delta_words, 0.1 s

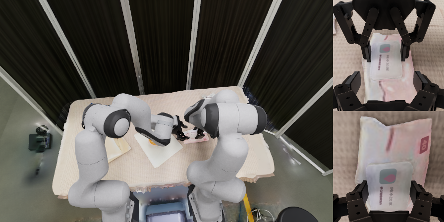R 173 1171 605, -24 97 -4, 12 -1 -99, 55. L 107 1144 596, 76 64 7, 10 0 -100, 73. Camera 1203, -2 83 56, 100 3 0

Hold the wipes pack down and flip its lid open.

R left 5 down 2 away 3 tipaway 1 close 40 L right 12 down 28 away 6 tipaway 0 open 1
